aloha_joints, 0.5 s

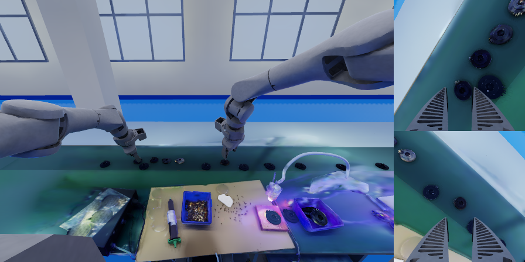R joints 26 -19 -133 -78 122 -44 -23, 424 -137 126, 45 -7 -89, 55 -76 34, 57. L joints 2 37 106 -47 -41 31 -31, 507 378 48, 47 4 -88, -73 -55 -41, 56. Base. Camera -244 25 602, 89 0 -46, 0 -100 0
[0.039, 0.645, 1.859, -0.827, -0.707, 0.541, -0.547, 0.47, 0.462, -0.327, -2.317, -1.363, 2.133, -0.772, -0.402, 0.47, 0.000, 0.000, 0.000]

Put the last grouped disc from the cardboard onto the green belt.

[-0.159, 0.972, 1.888, -1.432, -0.754, 0.807, -0.441, 0.49, 0.462, -0.327, -2.317, -1.363, 2.133, -0.772, -0.402, 0.48, 0.000, 0.000, 0.000]
